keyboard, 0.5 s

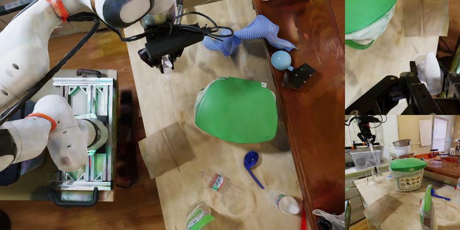R -18 781 207, 10 89 -44, -91 -9 -40, 29. Camera 1139, 0 100 8, 100 0 0

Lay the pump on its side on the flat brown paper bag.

> d5 f44 s38 k8 e2 l4 x29
